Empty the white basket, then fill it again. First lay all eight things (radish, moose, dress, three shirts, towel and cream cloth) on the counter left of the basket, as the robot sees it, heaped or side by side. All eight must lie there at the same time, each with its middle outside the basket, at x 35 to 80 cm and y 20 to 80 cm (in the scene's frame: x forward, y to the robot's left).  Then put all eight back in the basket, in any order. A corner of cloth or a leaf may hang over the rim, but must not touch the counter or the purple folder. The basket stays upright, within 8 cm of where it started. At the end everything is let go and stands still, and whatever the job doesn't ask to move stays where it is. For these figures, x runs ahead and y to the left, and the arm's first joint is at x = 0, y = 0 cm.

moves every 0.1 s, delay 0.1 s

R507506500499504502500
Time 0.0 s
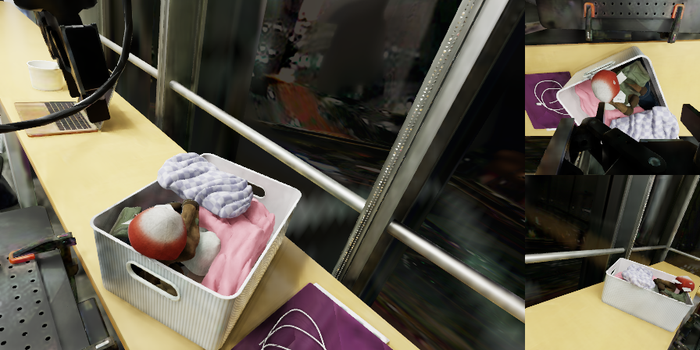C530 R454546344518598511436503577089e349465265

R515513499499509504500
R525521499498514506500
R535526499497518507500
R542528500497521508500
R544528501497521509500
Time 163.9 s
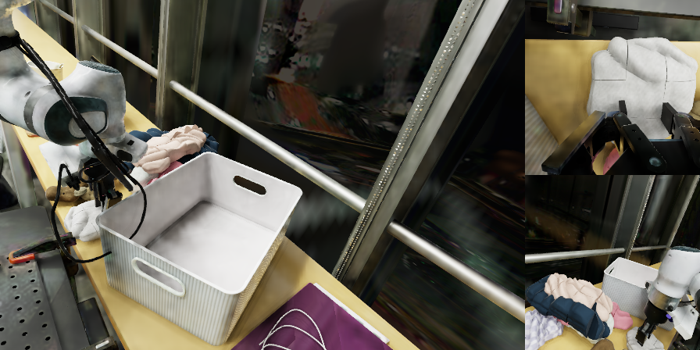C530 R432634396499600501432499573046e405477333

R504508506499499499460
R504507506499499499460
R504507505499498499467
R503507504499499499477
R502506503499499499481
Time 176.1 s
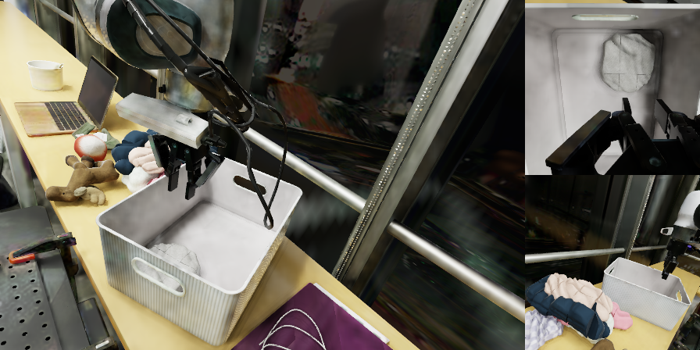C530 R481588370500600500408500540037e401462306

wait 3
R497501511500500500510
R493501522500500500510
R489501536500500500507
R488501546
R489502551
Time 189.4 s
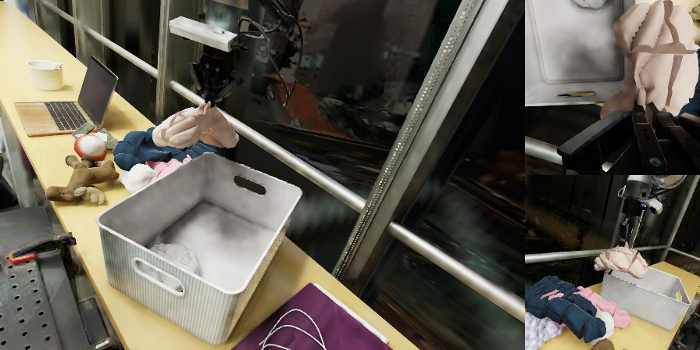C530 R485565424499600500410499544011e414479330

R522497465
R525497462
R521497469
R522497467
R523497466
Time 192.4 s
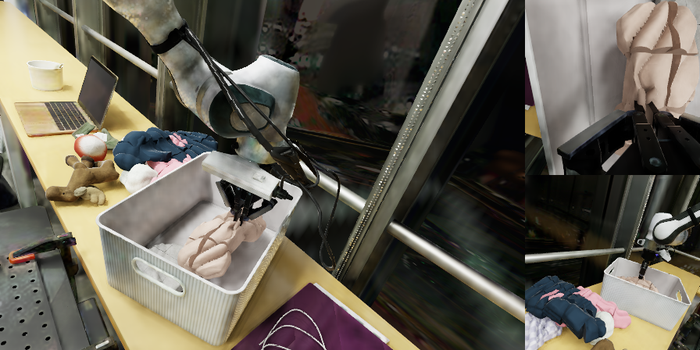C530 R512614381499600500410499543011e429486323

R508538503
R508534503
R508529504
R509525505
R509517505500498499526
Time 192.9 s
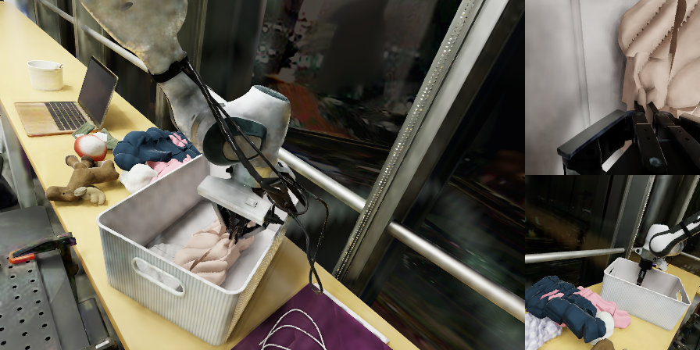C530 R511626380499600500410499543011e432491325

R509512506500498499526
R509510505500498499526
R509510505500499499516
R509509505500499499508
R509508505
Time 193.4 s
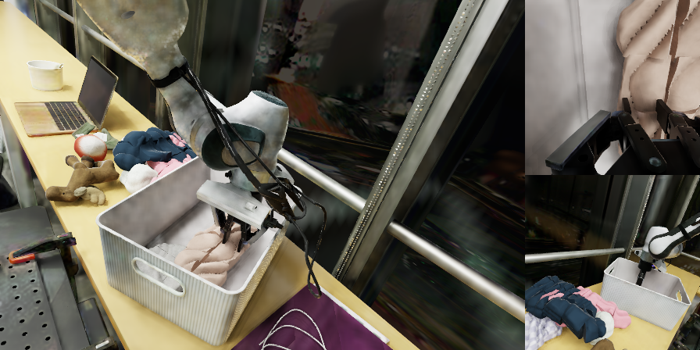C530 R512627381500600500410499543037e433492326

R508506504
R506504503
R504502501
R502500500
hold
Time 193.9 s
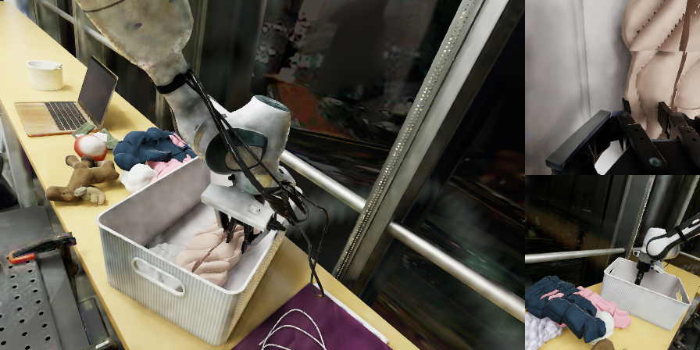C530 R514629382500600501409500542037e434495327

R500498498
R499488498
R499478498
R498459498
R495442497
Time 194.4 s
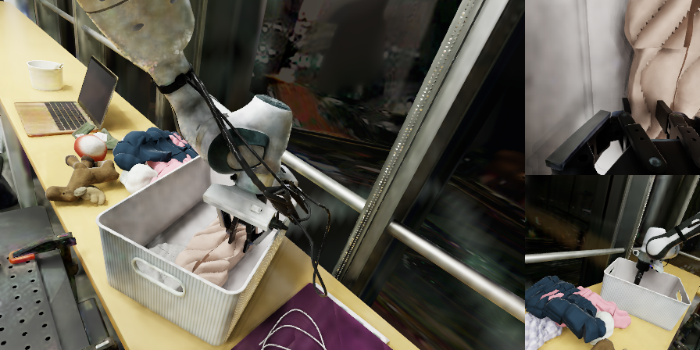C530 R515627383501600501409501542037e433493326

R493429496
R492423495
R490424493
R489427492
R489440492
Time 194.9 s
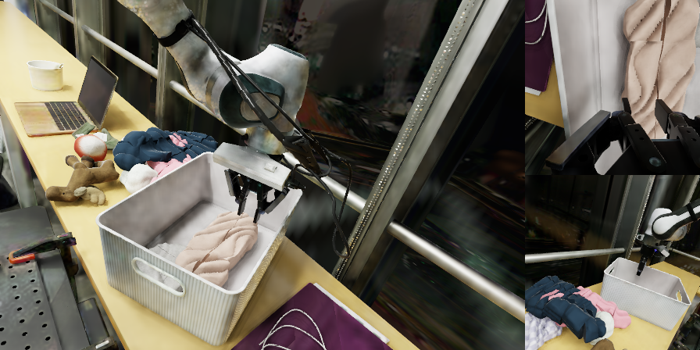C530 R516601384501600502409500542037e428484322

R490451492
R491470493
R492485493
R492494494
R493498494
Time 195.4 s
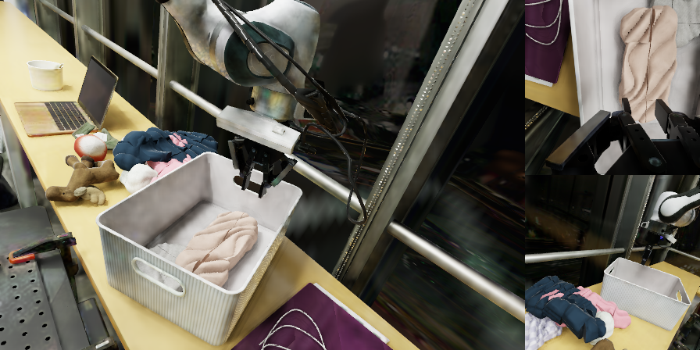C530 R516589383501600502409500542037e423478319

R493498494
R494498495
R496497496
R497497496
R498497496
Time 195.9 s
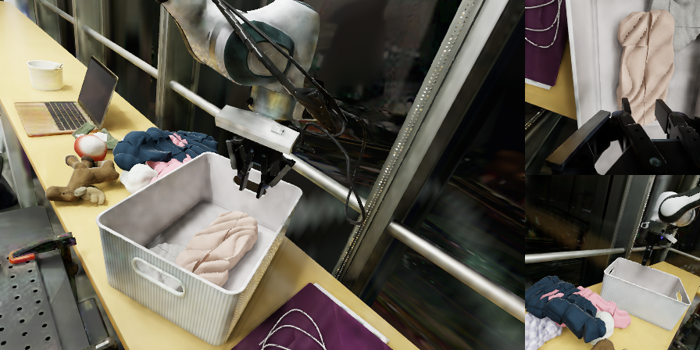C530 R515589383500600501409500542037e423478319

R498498497
R498499498
hold
hold
hold
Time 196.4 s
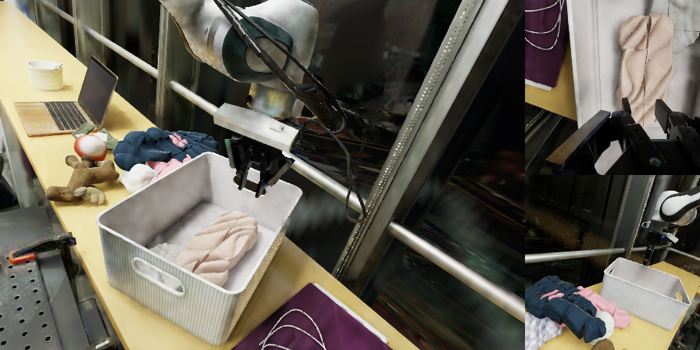C530 R514589382500600500409500541037e422477318

hold
hold
hold
hold
hold
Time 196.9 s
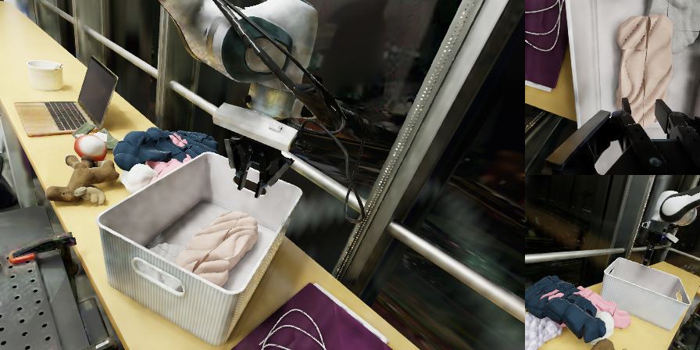C530 R514589382500600500409500542037e422477319

hold
R494501510500500500513
R487501520500500500513
R479501530500500500511
R474501537
R473501539
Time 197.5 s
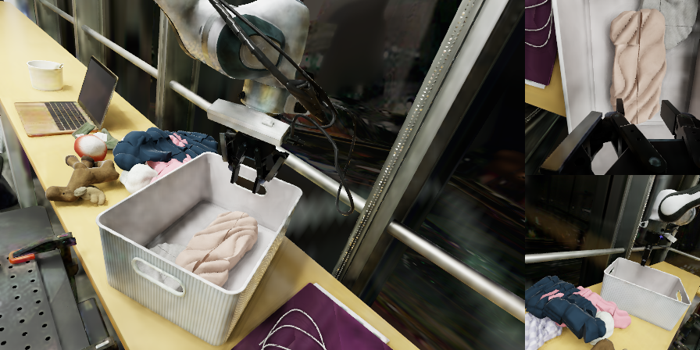C530 R509589388500600500409500542050e421477320

R472501540
R473501540501501500500
R474501540
R476501540
R477501542
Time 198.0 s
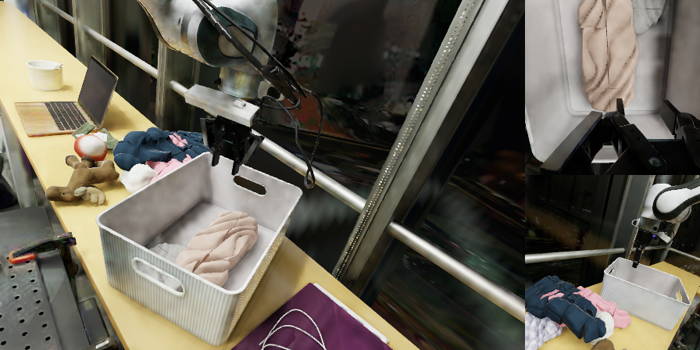C530 R496589403500600500410500543050e417477325

R478501543
R478503544500501501500
R477504545
R477505545
R477505545
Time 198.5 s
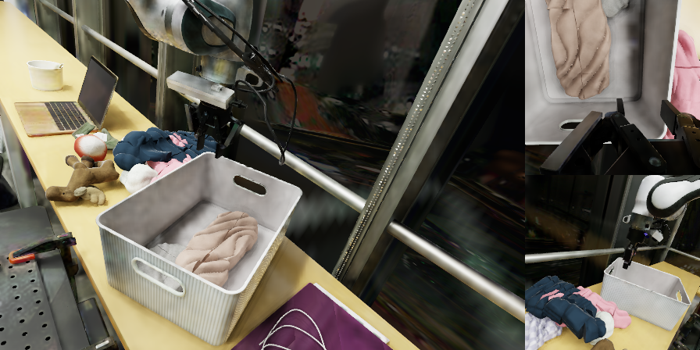C530 R485588417501600501410501543050e414479330

R477505545
R477505544499501501500
R477504544
R477503545
R477502545
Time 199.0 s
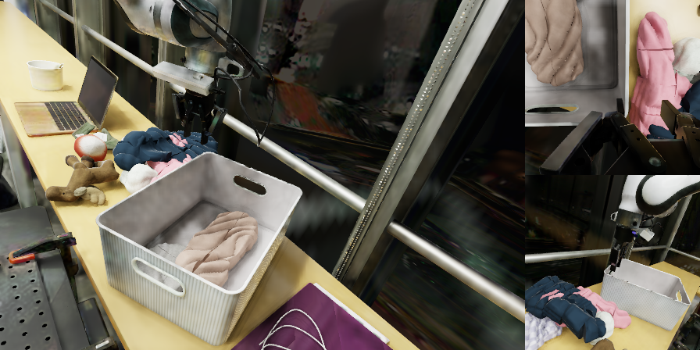C530 R475588432502600500410501544050e412483336

R478497544
R478493544500501502500
R479489543
R476480546
R474473549499501502500
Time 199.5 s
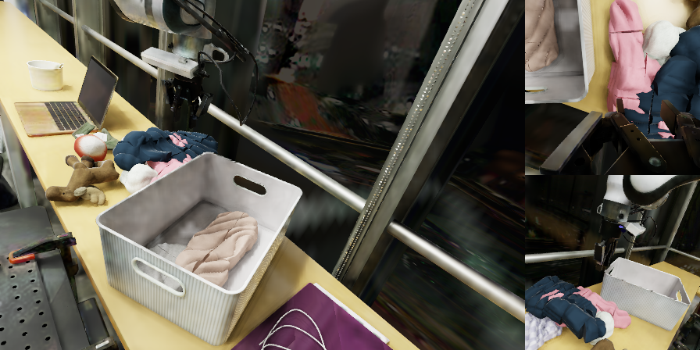C530 R464583446502600501410501544050e410488342

R476473546
R480477541
R491489529
R499500518
R504506511
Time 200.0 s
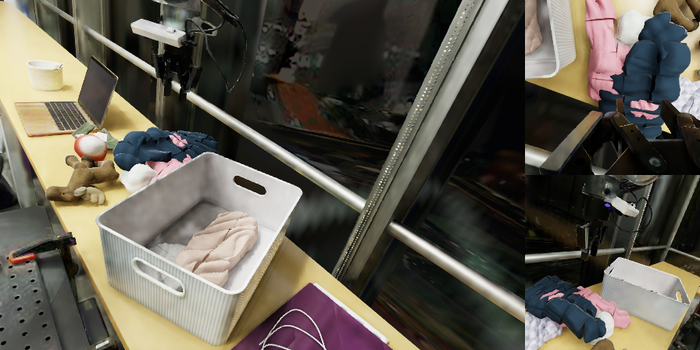C530 R456573458502600500411501545050e407493348

R505508507
R504506505
R503505504
R503503505
R502500505
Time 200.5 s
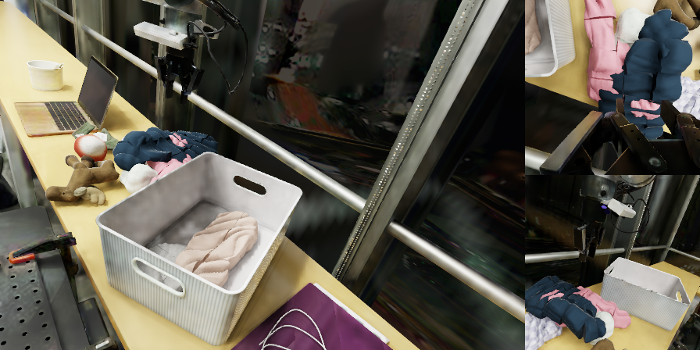C530 R457575459501600499411501545050e408496350

R501498504
R499497502
R499497501
R499498500
hold
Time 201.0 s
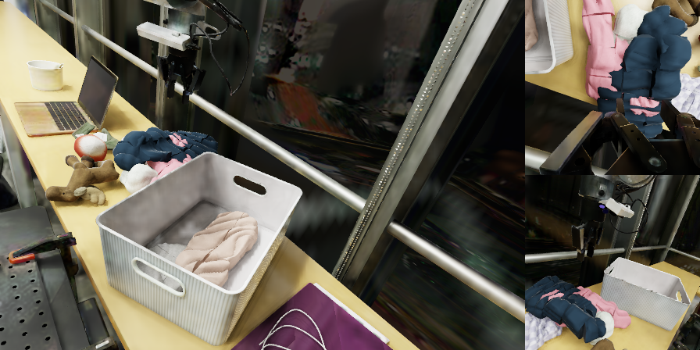C530 R457574460500600500411500545050e409498350

hold
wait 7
R491509500500501500494
R482516502500502500494
R472525504500503499495
R465530507501504499500
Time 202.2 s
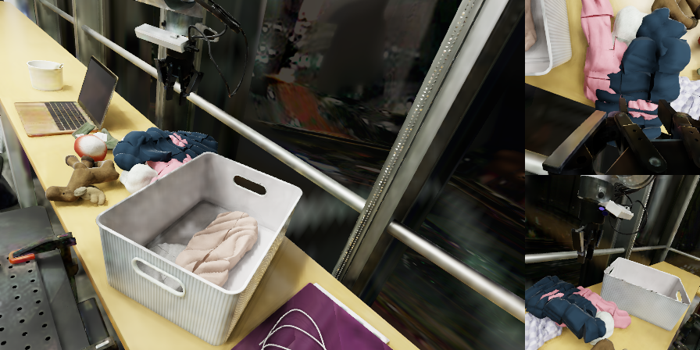C530 R454578460499600499410500545044e408498351

R462531506501504499500
R465532505501505499500
R468533503501505499500
R472534503502506499500
R480538502502505499500
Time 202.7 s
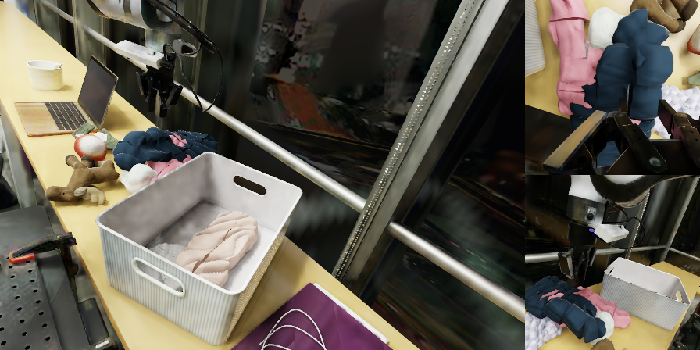C530 R441591463499600499411500546044e405498353

R487543501502504499500
R493544501502504499500
R497542501502503499500
R500538502501503499500
R500530502501503499500
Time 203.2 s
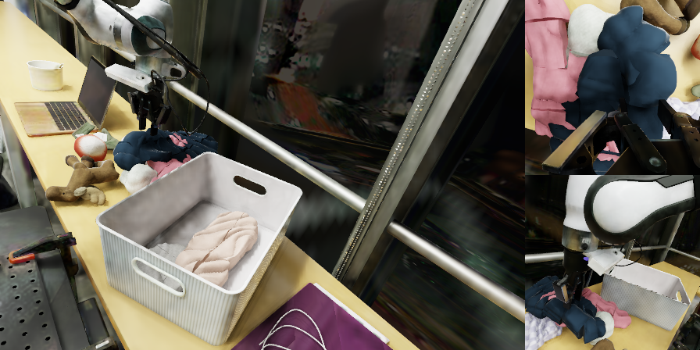C530 R437607462499600499412500547044e404501355

R501524503502503499500
R501521503502503498500
R501520503502504498500
R501515502501504499500
R501511502501503499500
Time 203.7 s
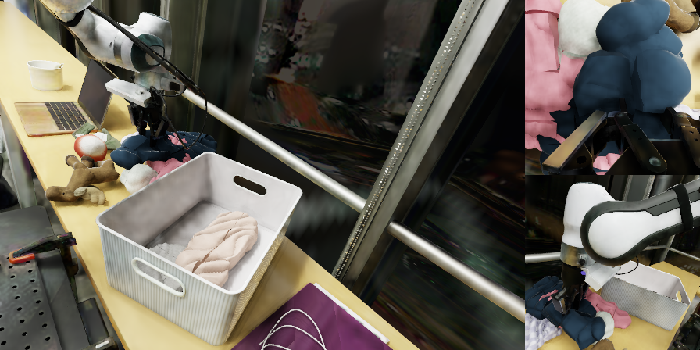C530 R437615463499600499412500547044e405505356

R502507502501503499460
R502505502501503499460
R502505503502503499460
R503505502502503499469
R503504502501503499478
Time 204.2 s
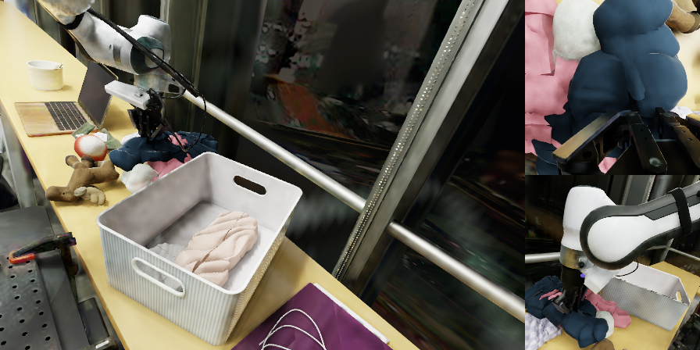C530 R436616463499600499412499548013e405505357

R503504500501502499487
R503502500
R503501499
R503500499
R502499499
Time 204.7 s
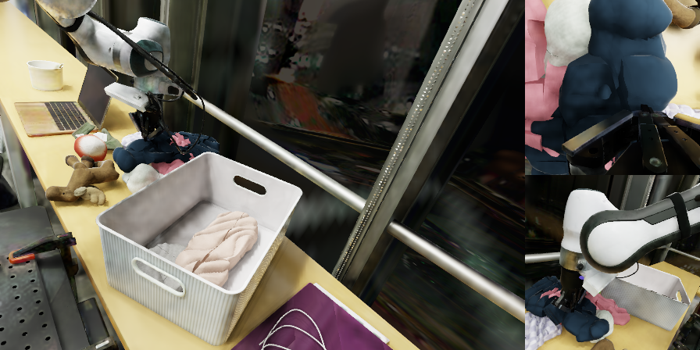C530 R437617463499600500413499549000e405506357

R502499499
hold
hold
hold
R499489499
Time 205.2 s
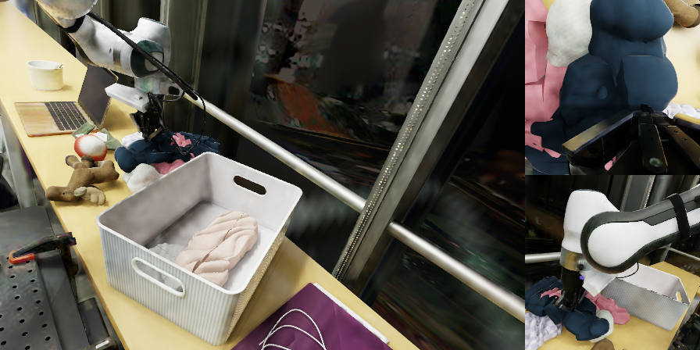C530 R437617463500600500413500549000e405505356

R499480499
R499462499
R498445499
R497429497
R495419495
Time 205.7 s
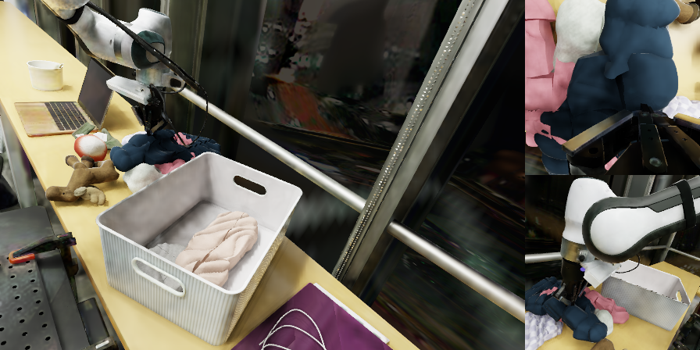C530 R439607464501600502413500550000e404501355

R495414493
R495415492
R498418486498500502500
R502422482498500503500
R508427474498499503500
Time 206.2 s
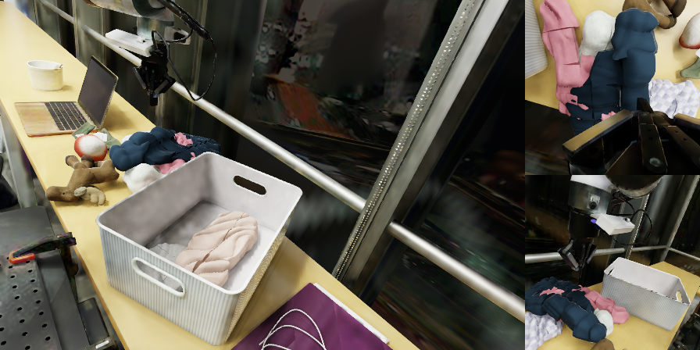C530 R441577462503600502414502551000e402490348

R513430469498499503500
R515432465499498504500
R515433463499497504500
R510443466499497504500
R504452471499496505500
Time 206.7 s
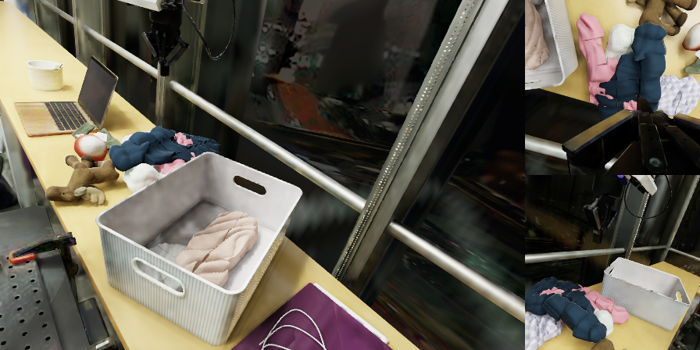C530 R451553451505600501415504552000e402482340

R495470481499496505500
R489484489499496506500
R486493495499496506500
R485497497499496506500
R485497498500497506500
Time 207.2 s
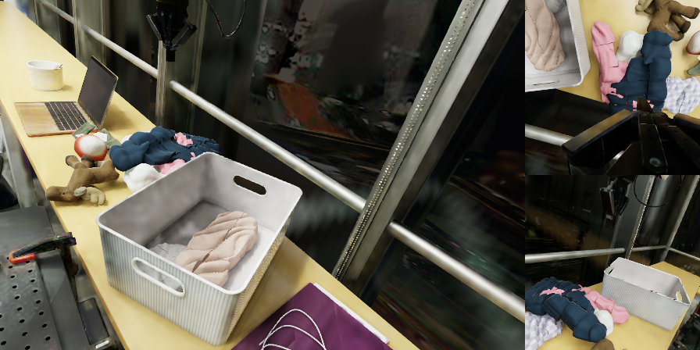C530 R454546447505600500415504552000e402478337

R486497499500497505500
R489496499500497504500
R492496499500498503500
R495495499
R497496500
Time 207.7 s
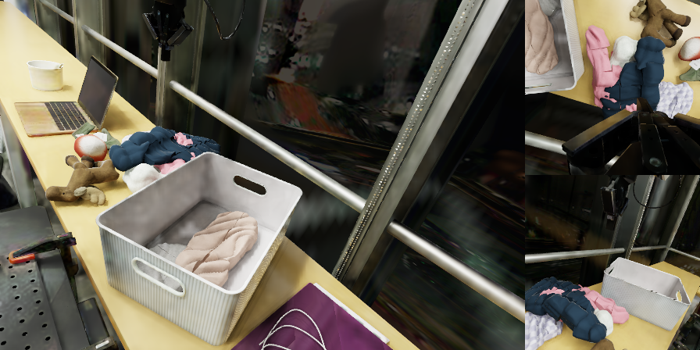C530 R450546446500600500413500550000e402478336

R499497501
hold
hold
hold
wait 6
R501511504500500500540
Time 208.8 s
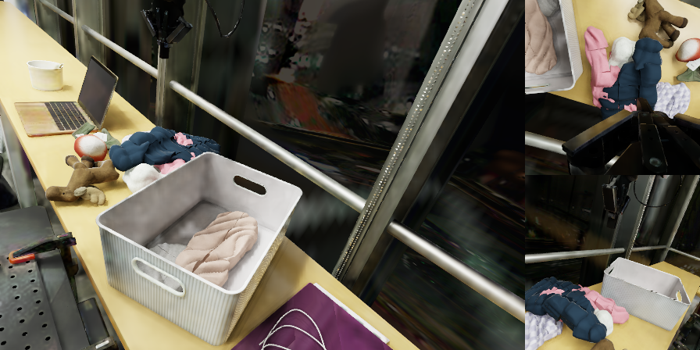C530 R450545446500600500413500549000e402478337

R501521507500499500540
R502534512500498499540
R503544517501498499540
R504545517501498499539
R504548517501497498530
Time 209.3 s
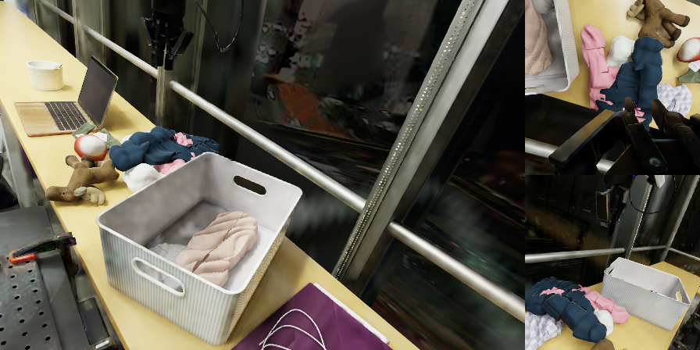C530 R450555449498600499413499549039e404481339

R504547517501497498522
R504544516501496498513
R504542516501496497500
R504538515501496497500
R505532514501497496500
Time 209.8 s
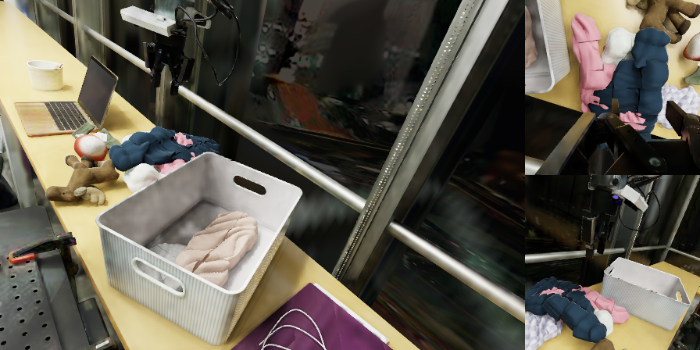C530 R450571454497600499412498547061e406487344

R505527513501497496500
R505520512501497496500
R505516511501497496500
R505513510501497496500
R505512510501497496500
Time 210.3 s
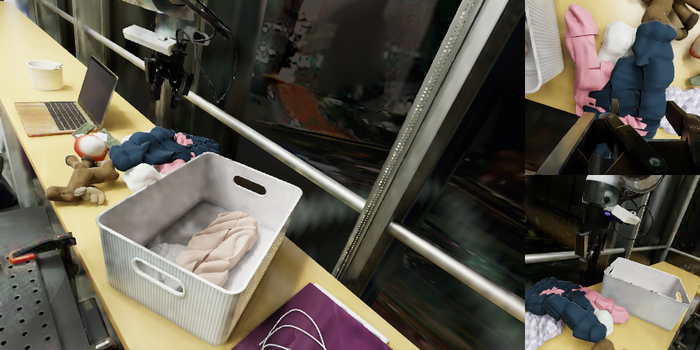C530 R450579456497600499411497546061e407491347

R505512509501497496500
R505512509501497496500
R505512509501497496500
R505511509501497496500
R505508508501498496500
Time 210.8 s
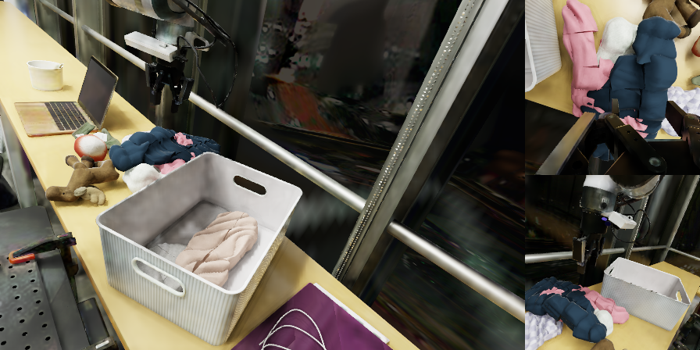C530 R450582457496600499411497545061e408493348

R505505507501498496500
R504503506501498496500
R504503506501498496500
R504503505501498496500
R503503504501498497500
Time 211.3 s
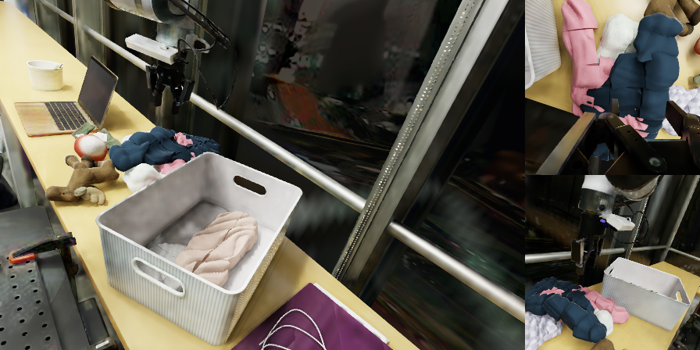C530 R451583458498600500410498544061e408494349

R502502503
R502501501
R502500499
R502500499
R502500499
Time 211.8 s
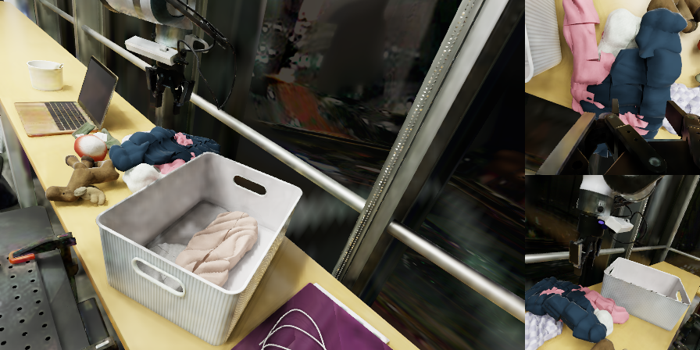C530 R451584459500600500410499543061e407495349

hold
hold
hold
hold
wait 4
R500510500500500500488
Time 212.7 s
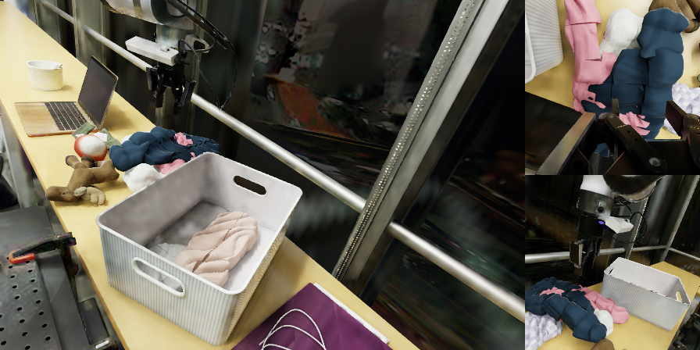C530 R451584459500600500410500543060e408495350

R500521501500499500488
R501536502500498500490
R501547502
R501549501
R501550500
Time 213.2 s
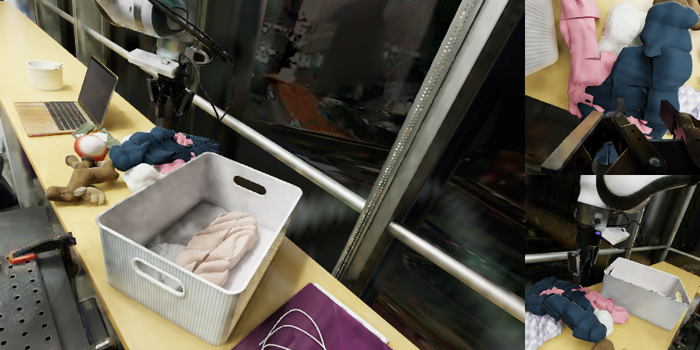C530 R452595460500600501409499542048e408499351

R500547499
R500542498
R500528497
R500523497
R500519497
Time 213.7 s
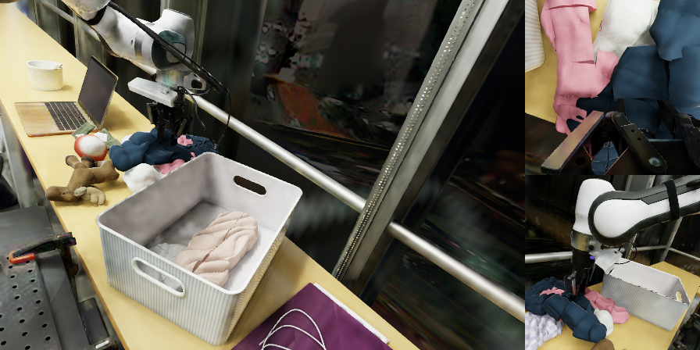C530 R452610460499600501409499542048e410506354

R500516497
R500516497
R500515497
R500514497
R500510497
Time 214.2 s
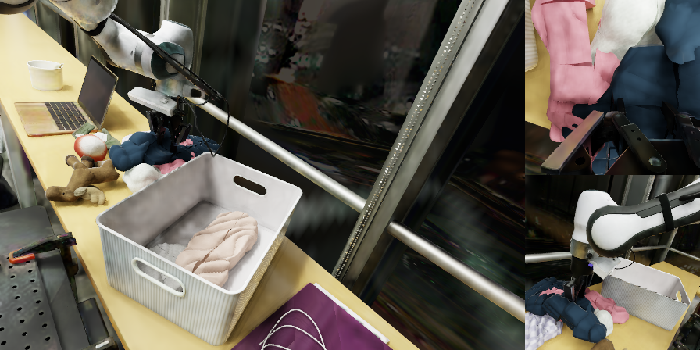C530 R452616460499600501409499542048e410508355

R500509498
R500509498
R500510498
R500510498
R500508498
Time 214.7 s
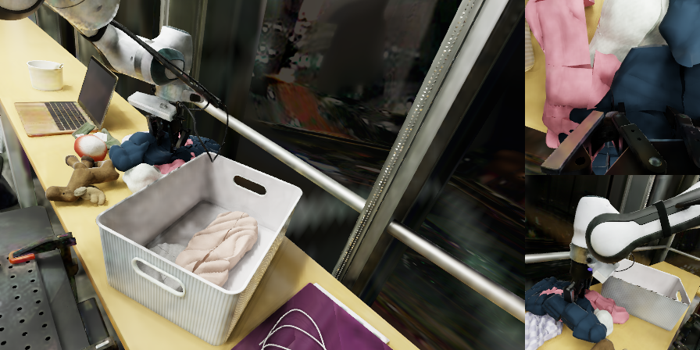C530 R452619460499600501409499542048e411509356

R500506498
R500503498499499499460
R500502498499499499460
R500502498499499500460
R500502498500499500465
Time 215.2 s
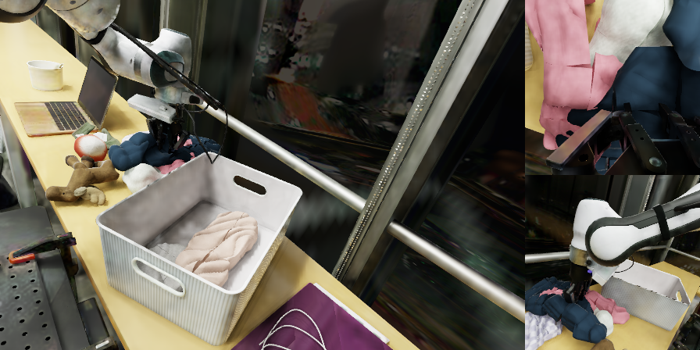C530 R452620460500600500409500541027e411510356

R500502498500500500474
R499501499500500500483
R499500499500500500488
R499500499500500500489
R499500499500500500489
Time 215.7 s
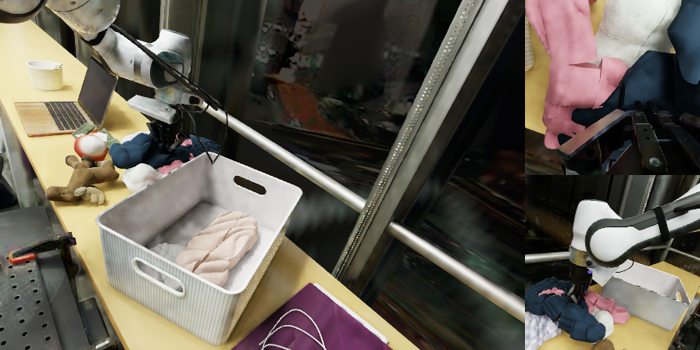C530 R452620460500600500409500541012e410510356

hold
hold
hold
hold
hold
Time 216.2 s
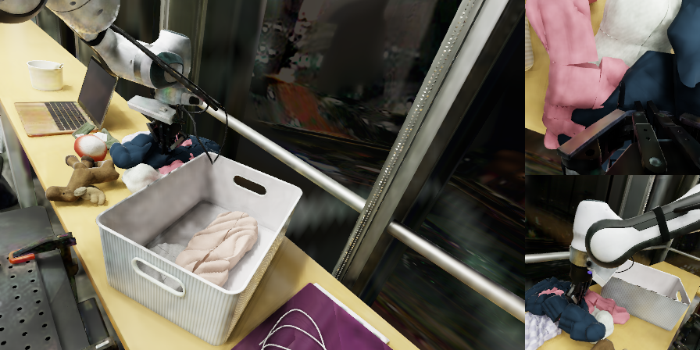C530 R452620460501600500409501541012e410510356

hold
hold
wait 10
R500489500
R500480500
R500461500
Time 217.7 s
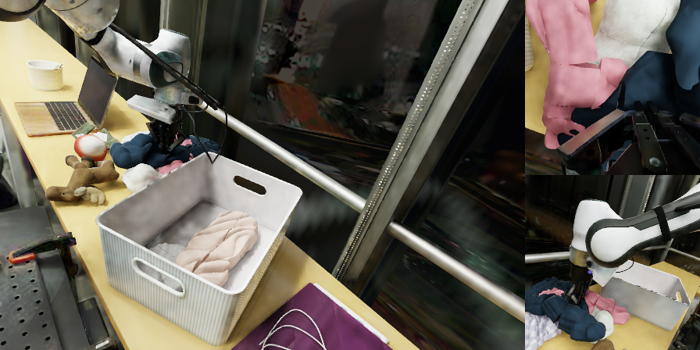C530 R452619460501600501409501540012e410508355

R500445499
R500429498
R499419497
R499414497
R499413498
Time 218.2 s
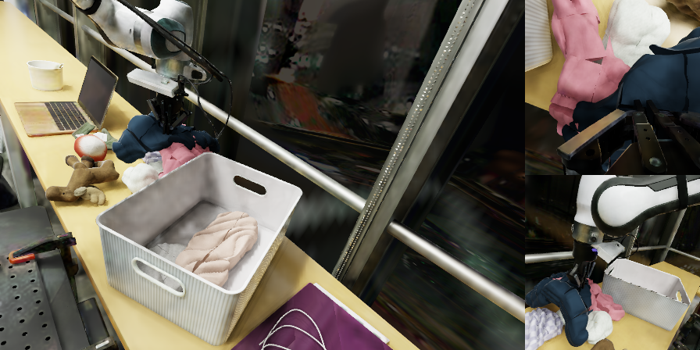C530 R452596460501600500409501540011e408500352

R500415500
R500417502
R500419504
R500420505
R500431507
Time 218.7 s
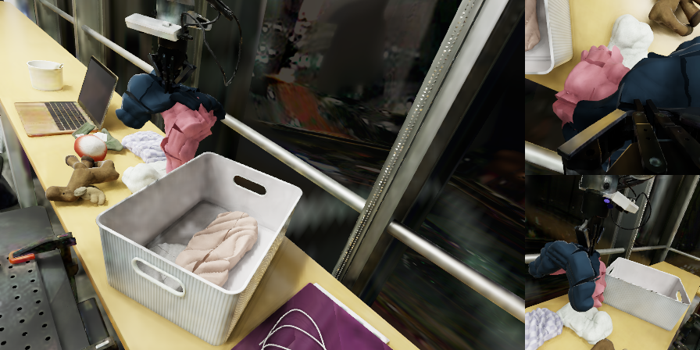C530 R452565458502600499409502541011e406492348

R500441508502500502490
R499464509
R499482509
R498494509
R498499509
